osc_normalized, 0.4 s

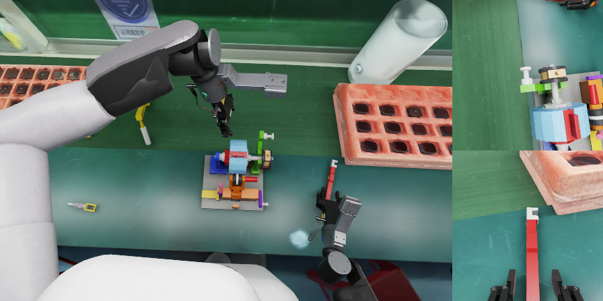R 285 -383 24, 84 -24 -48, -27 -96 0, 41. L 433 -32 259, 0 -24 -97, -100 9 -2, 69. Camera 142 -32 841, 33 1 -94, 4 -100 0

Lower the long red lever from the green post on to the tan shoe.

[0.010, -0.001, -0.008, -0.003, -0.001, 0.008, 0.01, 0.000, 0.000, 0.000, 0.000, 0.000, 0.000, -1.00]
